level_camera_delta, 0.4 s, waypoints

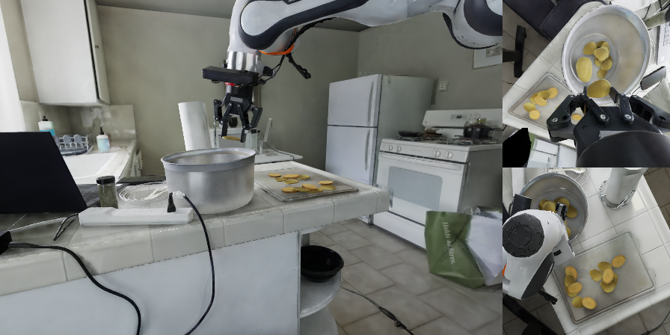R -52 65 732, -18 98 9, -90 -20 38, 56. Camera 243, -1 21 98, 100 3 0

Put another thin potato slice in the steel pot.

R443515474497516508490
